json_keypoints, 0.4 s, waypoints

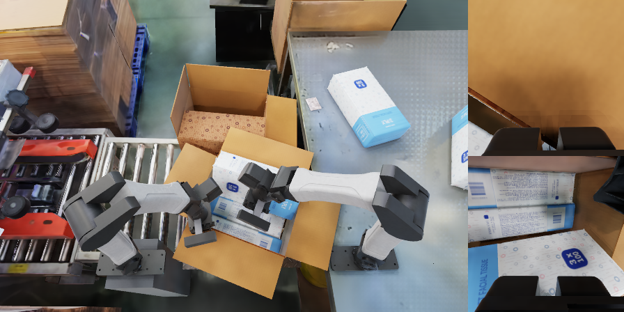R 225 -34 368, 21 27 -94, 35 88 33, 0. L 171 139 278, -6 -18 -98, -17 97 -16, 0. Camera -122 46 1212, 48 -1 -88, -2 -100 0
{"right": {"points": [200.4, -66.9, 481.2, 221.7, -43.1, 365.1, 228.6, -25.5, 371.7]}, "left": {"points": [177.6, 160.1, 396.2, 169.1, 148.7, 276.6, 172.6, 129.3, 279.9]}}

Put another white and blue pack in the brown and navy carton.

{"right": {"points": [205.7, -65.9, 447.1, 246.8, -44.3, 336.0, 254.2, -27.3, 343.9]}, "left": {"points": [166.6, 171.6, 379.7, 154.0, 167.8, 260.0, 157.4, 148.2, 261.9]}}
